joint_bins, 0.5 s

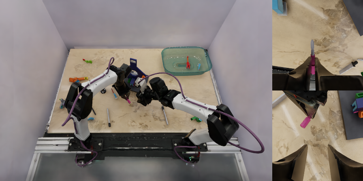R joints 42 81 49 -7 -17 -11, 252 -12 123, 34 72 -60, 89 -46 -5, 43. L joints -33 108 84 -60 3 -66, 278 73 79, 3 -9 -100, 53 -84 10, 7. Camera -155 12 954, 48 0 -87, 0 -100 0

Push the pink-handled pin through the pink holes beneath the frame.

176 138 128 144 193 159 127 142 126 119 131 137 105 0
